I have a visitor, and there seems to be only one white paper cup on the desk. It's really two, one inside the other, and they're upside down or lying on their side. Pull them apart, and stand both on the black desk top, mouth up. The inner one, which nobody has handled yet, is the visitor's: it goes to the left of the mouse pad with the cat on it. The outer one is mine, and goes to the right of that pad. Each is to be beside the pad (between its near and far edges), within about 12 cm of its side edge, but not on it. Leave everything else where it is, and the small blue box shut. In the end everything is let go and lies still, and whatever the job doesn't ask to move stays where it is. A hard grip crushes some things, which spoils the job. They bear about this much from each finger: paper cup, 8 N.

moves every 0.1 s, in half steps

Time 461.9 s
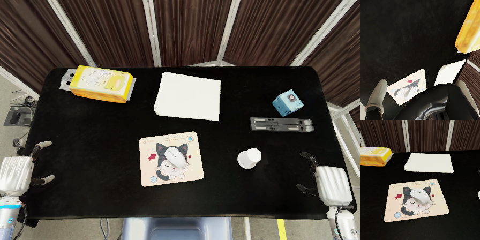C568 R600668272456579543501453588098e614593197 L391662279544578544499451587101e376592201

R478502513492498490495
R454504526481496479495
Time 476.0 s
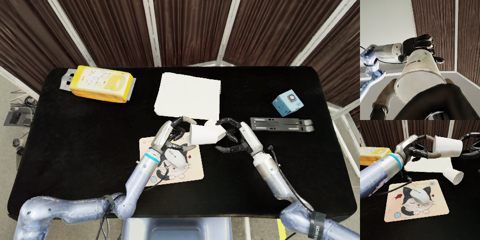C568 R531658300400502504503481598070e605611217 L510658300599487495503485599068e416626240

R560484491 L487518488511512530500
R559468487 L510518481511514532500
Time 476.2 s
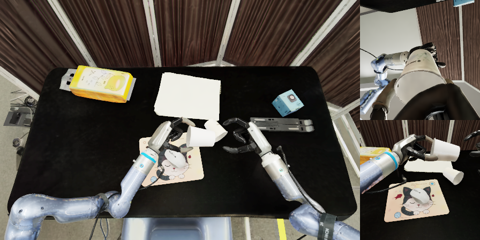C568 R539655299400502504504481598070e608605215 L509660298599502490511480597068e413622242

R554460482 L515518484511514532500
R545448480 L521518485511514532500
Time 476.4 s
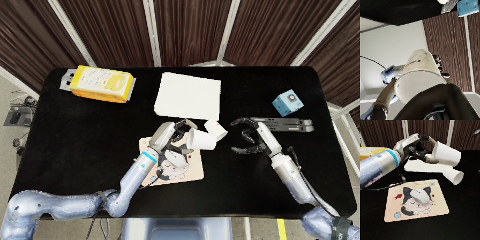C568 R544651297400503504504481598070e610599213 L510662297598514485518478596068e413619244

R542448479 L523518485511512532500
R535450480 L525516484511512530500
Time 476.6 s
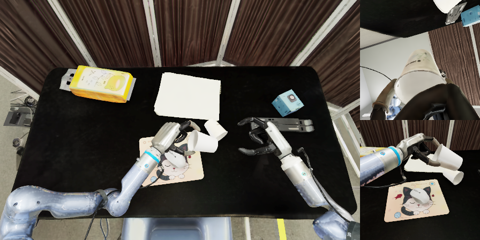C568 R547646295400503504504481598070e612595211 L512663296596524483523476594068e414617246

R531456481 L527518484511514530500
R523464485 L527518484511514532500
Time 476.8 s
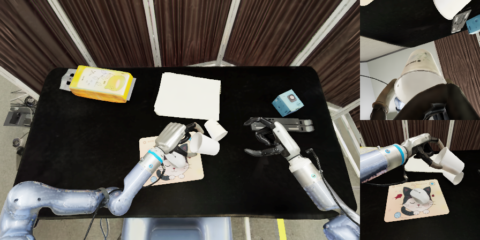C568 R551641293400503504503481598070e613588209 L515666294590539480532474591068e417613249

R522472487 L529518482511514532500
R510486492 L529516484511514532500
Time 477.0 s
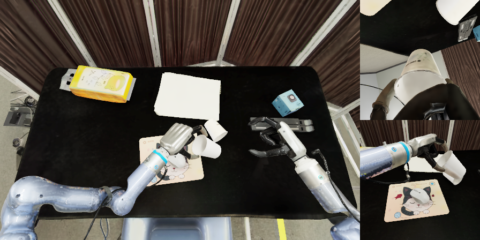C568 R552638292400503504503481598070e613586208 L517667293583551478539474588068e420610251

R503496497 L527516484509512533500
L527516484509512531500
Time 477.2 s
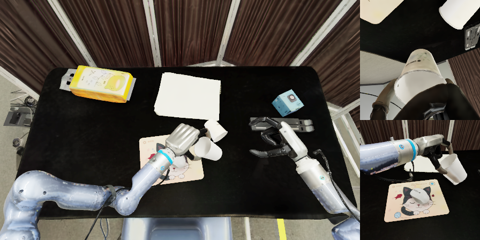C568 R552638292400503504503480598070e613585208 L520669291575561476546476585068e424606254

L529518484511512530500
L527518484511512532500
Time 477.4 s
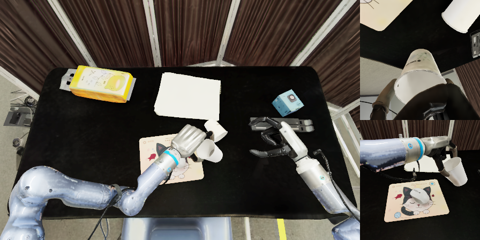C568 R552638292400503504503480598070e613585208 L523671290566571476553478582068e429603256

L529516482511514532500
L527518484511514532500
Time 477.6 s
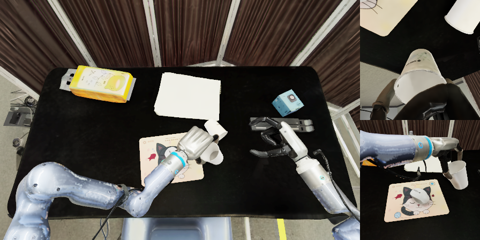C568 R552638292400503504503480598070e613585208 L525673288556579477559481578068e435599258

L527518484511512532500
L527522484511512532500
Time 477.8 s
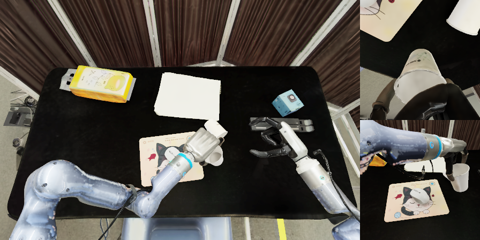C568 R552638292400503504503481598070e613585208 L528675287545587479564485575068e442595258

L529524484511512532500
L529530482511512532500
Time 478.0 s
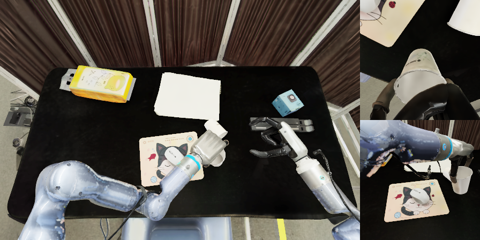C568 R552638292400503504503481598070e613585208 L530677287533592481569489572068e450593258

L530534479511514532500
L524544480508512527500
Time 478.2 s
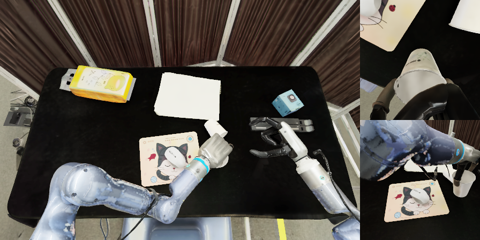C568 R552638292400503504503481598070e613585208 L533680285522596484573494568068e457592256

L519544484504508520500
L511542485504506518500
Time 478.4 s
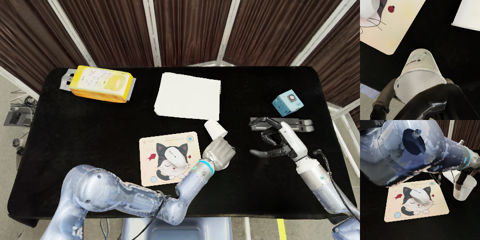C568 R552638292400503504503481598070e613585208 L534685284515598486575498566068e462593254

L510528488503504512500
L507524492
